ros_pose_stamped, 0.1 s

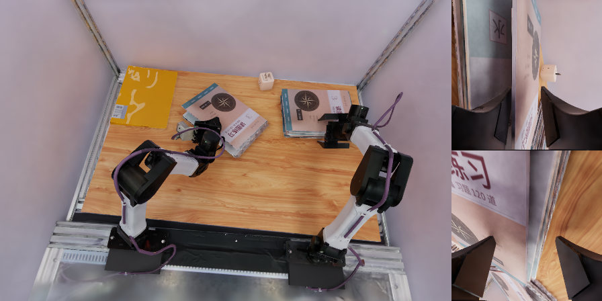R 476 -364 45, 51 2 -86, -86 -7 -51, 84. L 450 84 83, 94 15 -31, 34 -24 91, 34. Camera -42 17 921, 41 1 -91, 7 -100 2
right_pose: {position: {x: 0.4758, y: -0.3639, z: 0.0447}, orientation: {x: -0.707, y: 0.657, z: -0.187, w: 0.187}}
right_gripper: {position: 0.0842}
left_pose: {position: {x: 0.4505, y: 0.0836, z: 0.0830}, orientation: {x: 0.609, y: 0.532, z: 0.498, w: 0.313}}
left_gripper: {position: 0.0345}

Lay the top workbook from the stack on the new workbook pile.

right_pose: {position: {x: 0.4274, y: -0.3634, z: 0.0216}, orientation: {x: -0.714, y: 0.660, z: -0.160, w: 0.169}}
right_gripper: {position: 0.0843}
left_pose: {position: {x: 0.4336, y: 0.0972, z: 0.0658}, orientation: {x: 0.658, y: 0.525, z: 0.483, w: 0.242}}
left_gripper: {position: 0.0437}
